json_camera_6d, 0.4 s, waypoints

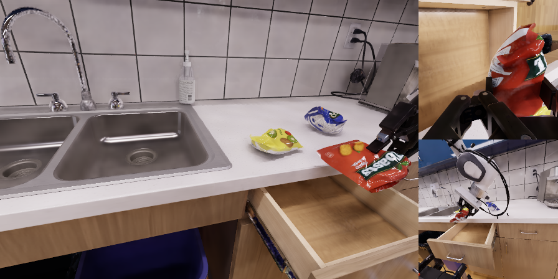R 356 35 429, -69 71 13, -66 -56 -50, 56. Camera 469, 5 -89 -45
{"arm": {"position": [0.356, 0.035, 0.429], "rotation": [0.279, 0.432, -0.858, -0.663, -0.559, -0.497], "gripper": 0.056}}

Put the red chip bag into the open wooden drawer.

{"arm": {"position": [0.337, 0.154, 0.466], "rotation": [0.237, 0.442, -0.865, -0.688, -0.553, -0.470], "gripper": 0.056}}
